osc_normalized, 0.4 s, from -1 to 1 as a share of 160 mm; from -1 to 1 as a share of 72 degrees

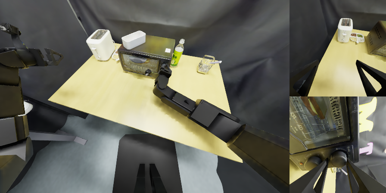R 632 -109 139, 95 -30 0, -7 -23 97, 45. L 598 493 247, 87 -2 -50, -2 -100 0, 99. Base. Camera 218 22 500, 50 0 -87, 0 -100 0

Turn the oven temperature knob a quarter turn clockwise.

[-0.003, 0.021, 0.021, 0.011, -0.004, -0.003, 0.40, 0.000, 0.000, 0.000, 0.000, 0.000, 0.000, -1.00, 0.001, 0.000, -0.001]
